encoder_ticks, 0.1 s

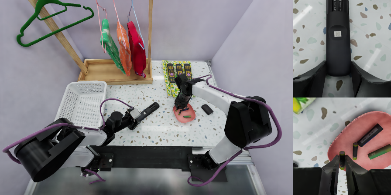R joints 20 108 74 -51 10 52, 317 -187 44, 13 -13 -98, -54 -84 4, 9. L joints -35 91 11 52 15 8, 238 86 19, 54 -71 -45, -79 -61 1, 47. Camera 29 26 703, 47 0 -88, 1 -100 0
2275,3277,2891,1467,2166,2637,9,1648,3080,2168,2642,2220,2144,47

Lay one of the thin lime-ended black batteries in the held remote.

2378,3298,3017,1358,2246,2817,0,1648,3080,2168,2642,2220,2144,0
